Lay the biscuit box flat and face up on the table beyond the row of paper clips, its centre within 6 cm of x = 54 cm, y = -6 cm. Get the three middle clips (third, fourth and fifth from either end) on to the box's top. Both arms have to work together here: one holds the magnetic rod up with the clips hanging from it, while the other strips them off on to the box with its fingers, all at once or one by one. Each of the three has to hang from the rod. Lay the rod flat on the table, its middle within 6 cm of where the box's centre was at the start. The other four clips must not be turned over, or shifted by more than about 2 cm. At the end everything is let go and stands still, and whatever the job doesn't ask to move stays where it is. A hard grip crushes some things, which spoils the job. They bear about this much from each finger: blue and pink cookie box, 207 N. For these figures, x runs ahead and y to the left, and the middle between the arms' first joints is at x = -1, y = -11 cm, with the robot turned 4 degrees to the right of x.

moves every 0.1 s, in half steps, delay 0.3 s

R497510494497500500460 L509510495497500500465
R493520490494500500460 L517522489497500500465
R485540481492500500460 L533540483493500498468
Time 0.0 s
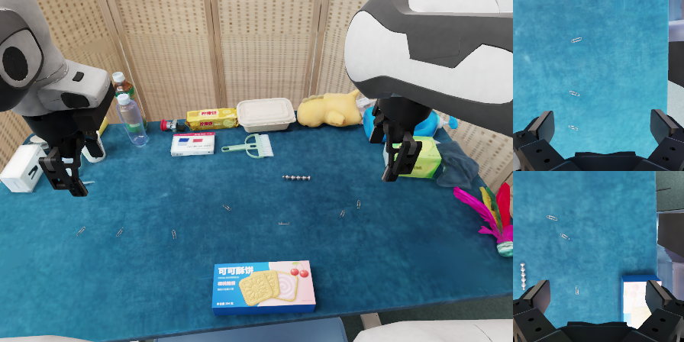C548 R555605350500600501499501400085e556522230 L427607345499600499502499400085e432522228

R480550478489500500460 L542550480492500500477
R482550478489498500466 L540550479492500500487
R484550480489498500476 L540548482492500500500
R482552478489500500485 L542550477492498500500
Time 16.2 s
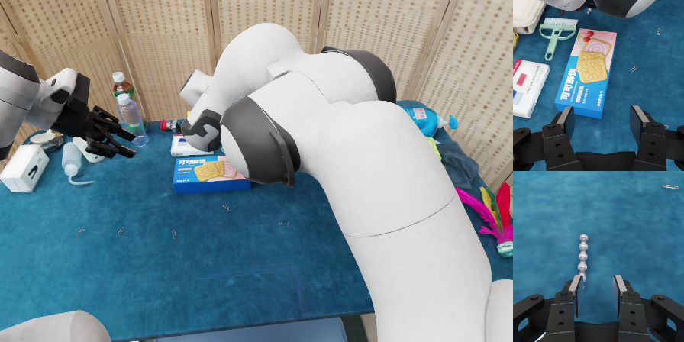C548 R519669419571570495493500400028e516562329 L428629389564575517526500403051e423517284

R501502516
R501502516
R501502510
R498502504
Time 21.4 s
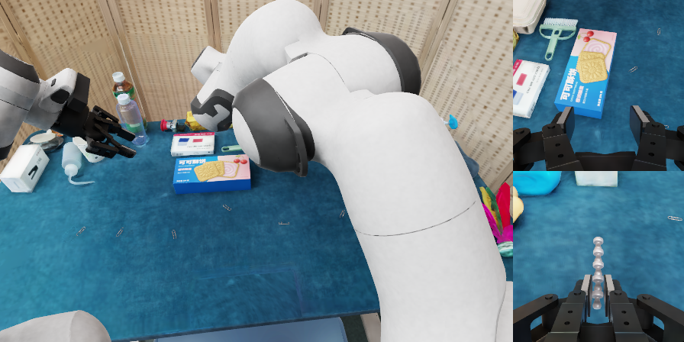C548 R527657423571571494493499400011e521554327 L428629389564575517526500403051e423517284

R498504466485484528490
R497502467485482528490
R494504464485480531490
R493504463483480529490
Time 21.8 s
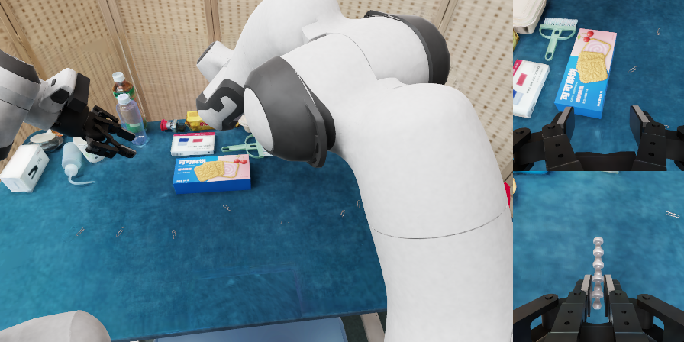C548 R526657418560580494504490401011e526547324 L428629389564575517526500403051e423517284

R494504464485480528490
R494504464484478526490
R493502463484478526490
R494500464484480526490
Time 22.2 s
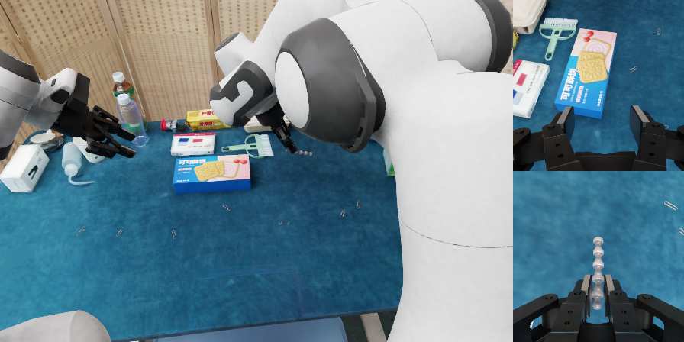C548 R525657411544589492522481404011e534538320 L428629389564575517526500403051e423517284

R494502464485480528490
R494502464484478526490
R494502464484478526490
R493500466484478526490
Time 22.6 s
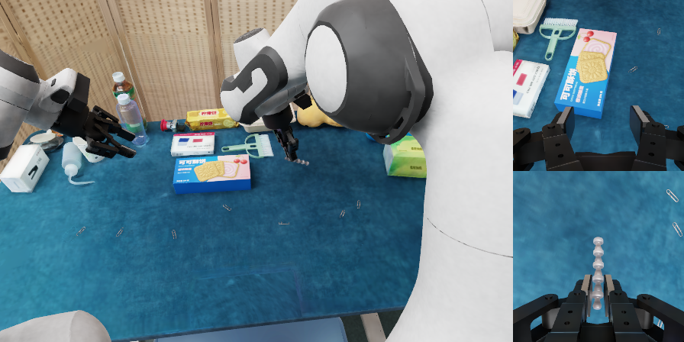C548 R524657403528595486541475412011e540533317 L428629389564575517526500403051e423517284

R493500463484478526490
R494500462482478525490
R493500463482478525490
R493498466482478525490
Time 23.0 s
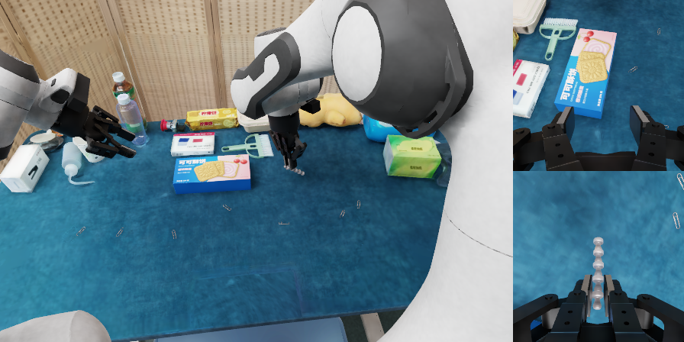C548 R523658396514597478559474424011e544531315 L428629389564575517526500403051e423517284

R494498464482480525490
R494498464481480523490
R494498464482480525490
R493500466481478526490
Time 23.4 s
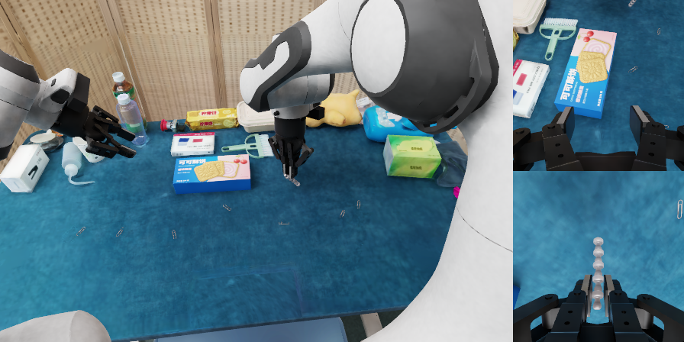C548 R522658388501594466575477438011e548530314 L428629389564575517526500403051e423517284

R495500469479480525490
R494500470478480523490
R492500471481482523490
R494500476484486521490
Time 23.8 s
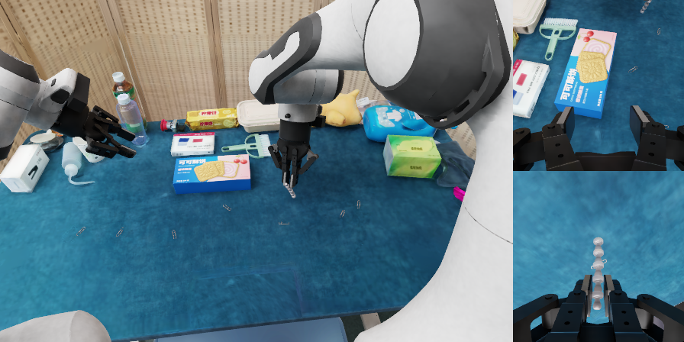C548 R521657380492588453587483454011e551531316 L428629389564575517526500403051e423517284

R498498483487490515490
R496498487490490512490
R495498489490492512490
R496500487491492511490
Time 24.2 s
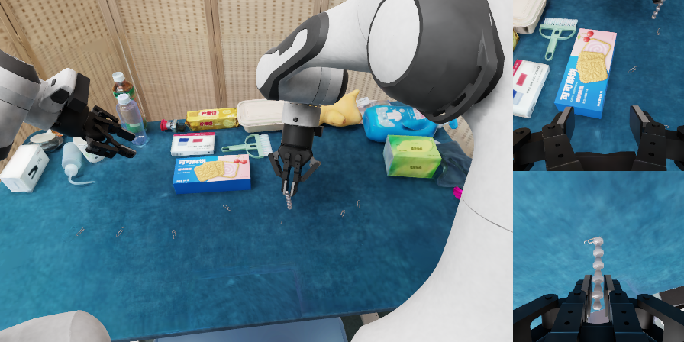C548 R520657374486579441594491466011e553534319 L428629389564575517526500403051e423517284

R499500490491492511490
R497500497494496505490
R496500496494498505490
R497498494494496508490
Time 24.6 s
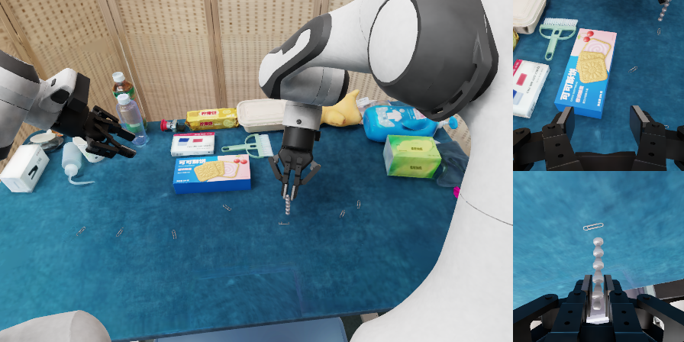C548 R520657371484574435596497472011e554535321 L428629389564575517526500403051e423517284

R499498496496496507490
hold
R498500504
hold
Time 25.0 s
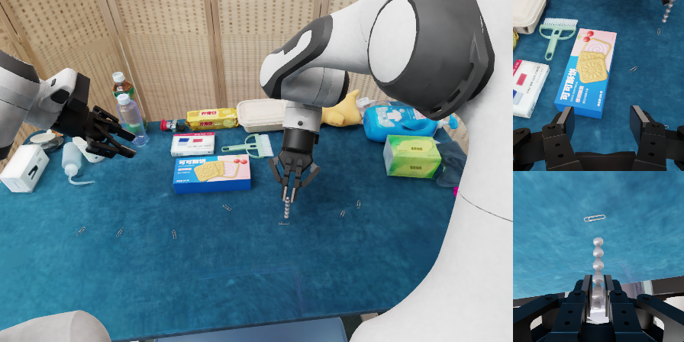C548 R519657369482571432597500475011e554537322 L428629389564575517526500403051e423517284

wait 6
R497510500
R494520500
R493534501
R496540501
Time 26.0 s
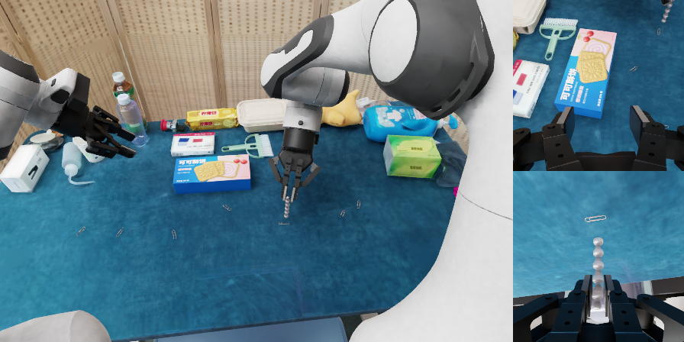C548 R519657370482571432597500475011e555538324 L428629389564575517526500403051e423517284

R497530503
R499520501
R499496501
R500480500
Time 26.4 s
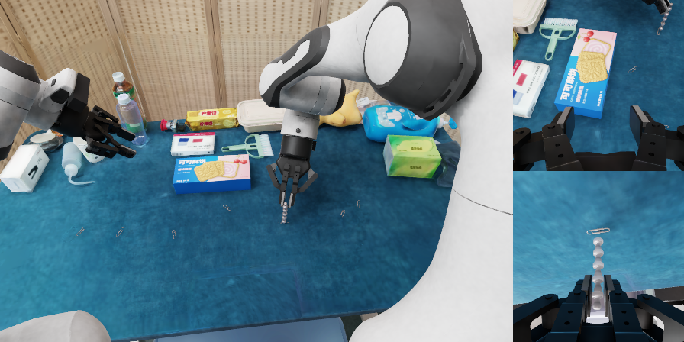C548 R518664370482571431597500475011e555540326 L428629389564575517526500403051e423517284

R494458503501502499490
R487446504500504500490
R459466511500512500490
R437492518500518500490
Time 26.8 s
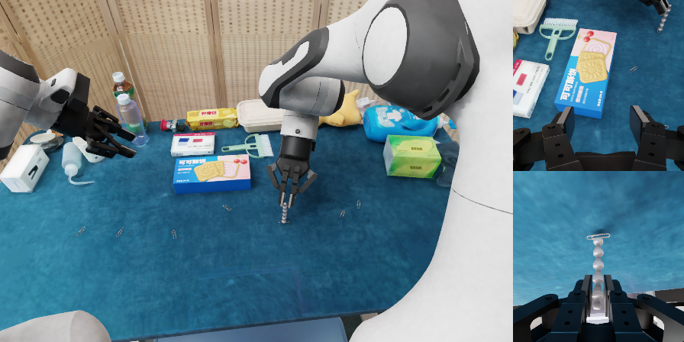C548 R518661370482571432597500475011e554540326 L428629389564575517526500403051e423517284

R449508515500512500490
R451506515500512500490
R444496522501516499490
R428498526503520500490
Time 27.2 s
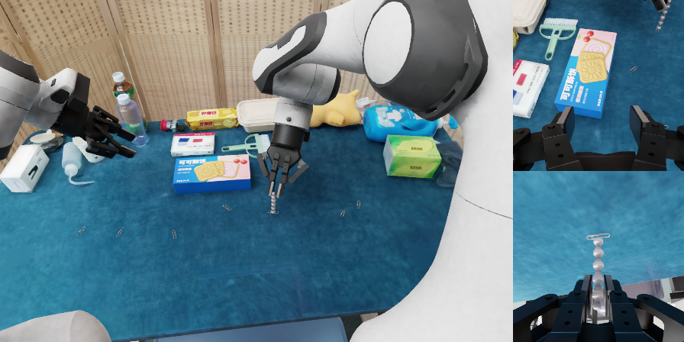C548 R508657373477571434594499466011e553538324 L428629389564575517526500403051e423517284

R451502513500510500490
R456504514500512503490
R450500522499516501490
R430498527500518500490
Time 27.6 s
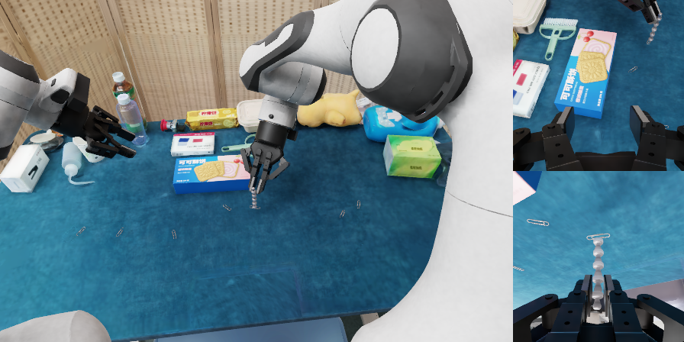C548 R496657376470572437590499457011e551541326 L428629389564575517526500403051e423517284

R433502519500516500490
R443506521499516501490
R474520513499510501490
R488532508
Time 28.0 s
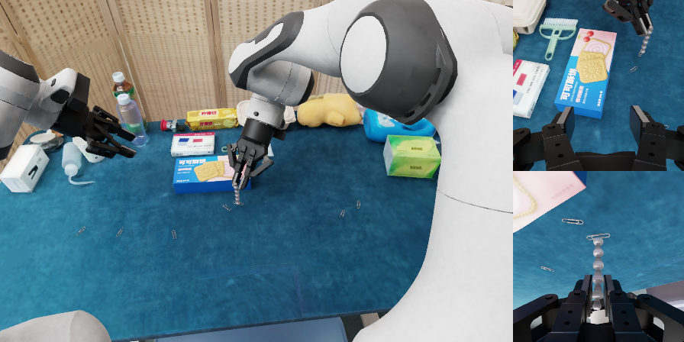C548 R486657380464571440585499448011e549543328 L428629389564575517526500403051e423517284

R497540500
R500536500
R501520501
R501506501
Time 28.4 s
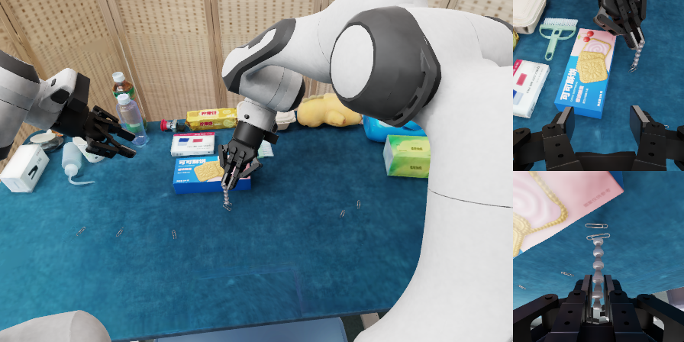C548 R481662382460570441582499443011e547547331 L428629389564575517526500403051e423517284

R499474501
R497448500
R481450485501508499490
R467474473501516499490
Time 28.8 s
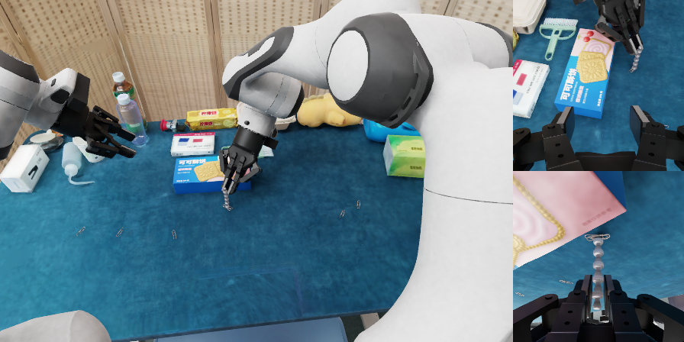C548 R481664383460571442582499443011e547547331 L428629389564575517526500403051e423517284

R450504459504524499490
R442506456504526499490
R446496460504524499490
R448498459501524499490
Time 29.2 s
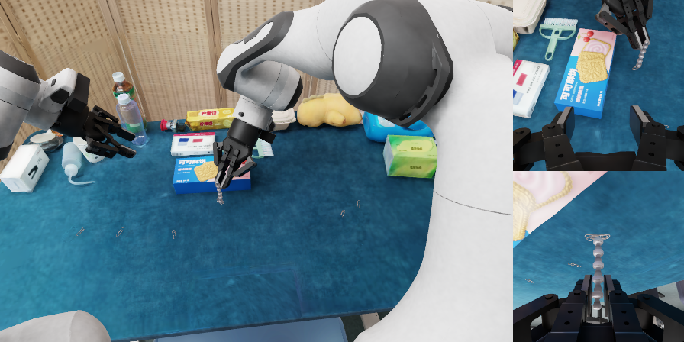C548 R475657379455571446576499435011e546541326 L428629389564575517526500403051e423517284

R446502463500528500490
R448502461501528501490
R446500460503528500490
R445498459501528501490
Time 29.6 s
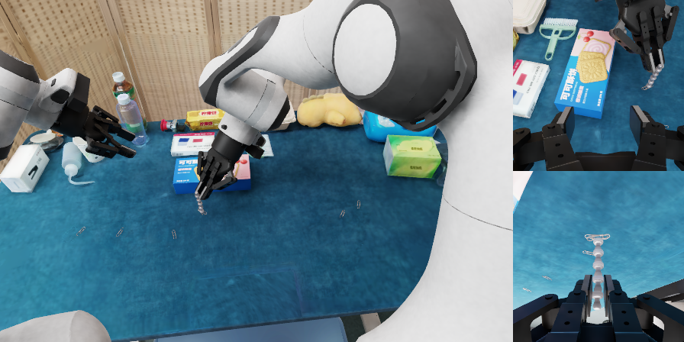C548 R463657371447572456563499422011e543535320 L428629389564575517526500403051e423517284

R457502466500522503490
R470508476500516503490
R479510487500512503490
R489524491500508500490
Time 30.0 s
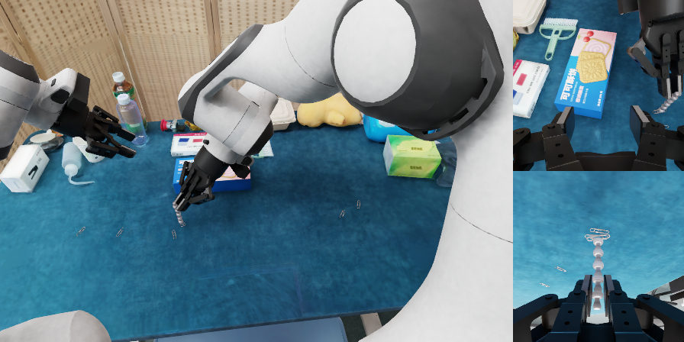C548 R451657362439571466548499412011e541532315 L428629389564575517526500403051e423517284

R496540496
R503538503
R501526504
R500500503
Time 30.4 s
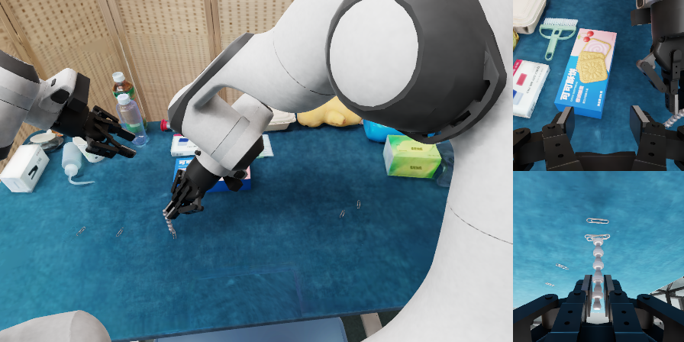C548 R448661360437571469543499410011e539533315 L428629389564575517526500403051e423517284

R500486500
R501466499
R503452497
R506466497
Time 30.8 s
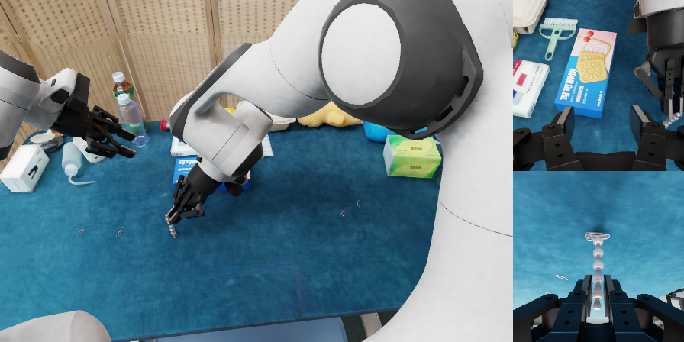C548 R448664361436571469543499410011e539534317 L428629389564575517526500403051e423517284

R506490497
R506510497
R503506500
hold
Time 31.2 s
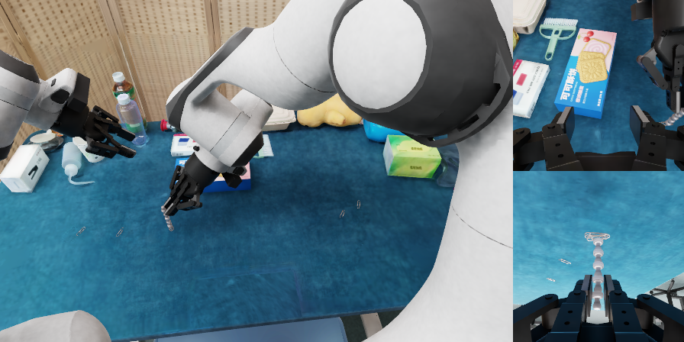C548 R448656361436571470542499409011e540531313 L428629389564575517526500403051e423517284

hold
hold
hold
hold
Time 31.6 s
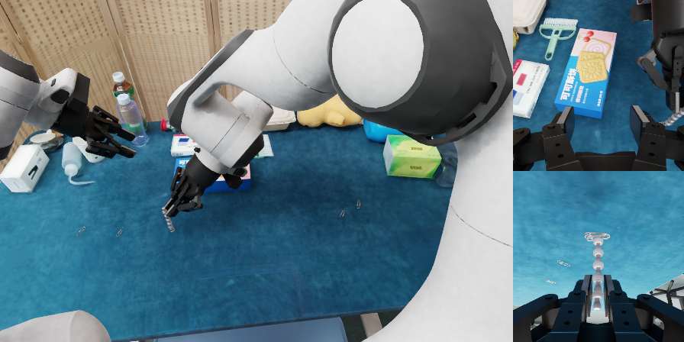C548 R448657361436571469543499409011e540531313 L428629389564575517526500403051e423517284

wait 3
R501486504 L506504503500502500466
R505472509 L510508507500502500466
R511452523500502500490 L523518519500506500469
R514444536500506500490 L532524525500506500479
R512458530 L526520522500504500488
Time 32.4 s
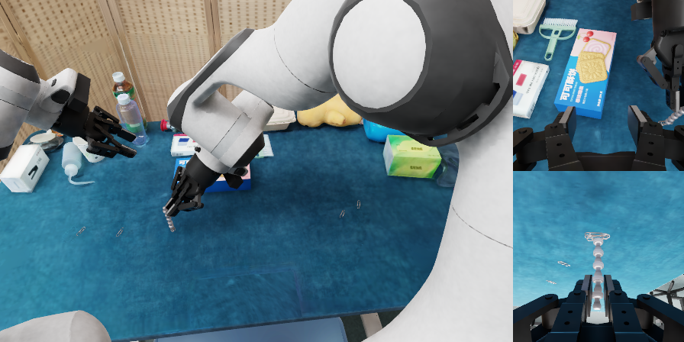C548 R449655362437571470542500409011e540530312 L428630389565575517525500403038e423518286

R517480539499510499490 L528522524503506500500
R522494553500518497490 L534522528503508500500
R522496559501518499490 L540526531500508500500
R518496554500518500490 L540528531500508500500
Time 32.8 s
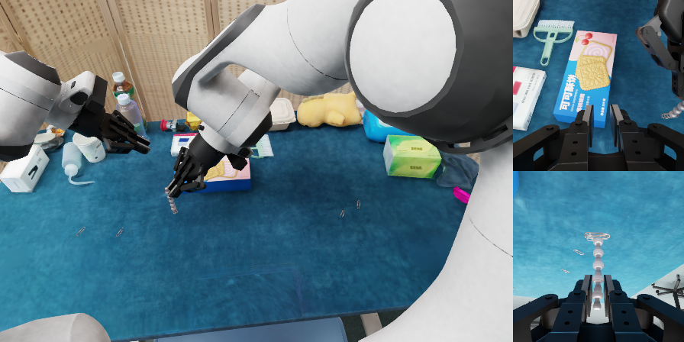C548 R452646368436572473538499407011e542527308 L434634393565575514521500402017e422520292

R518502557500522500490 L534524528500508500500
R522504562500522500490 L533524527500508500500
R523502560499520501490 L536530527500506500500
R523502566500522503490 L533528524500506500500
